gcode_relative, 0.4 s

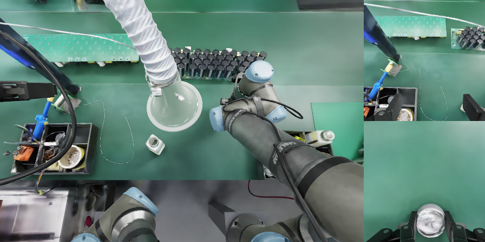R 504 -234 12, -1 1 -100, -16 -99 -1, 42. L 378 317 442, 50 1 -87, 2 -100 1, 88. Camera 189 -1 790, 32 0 -95, 0 -100 0

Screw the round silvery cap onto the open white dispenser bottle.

T1 G91 G1 X-3.5 Y-0.2 Z42.3 A0.0 B0.0 C-0.6 S1.7
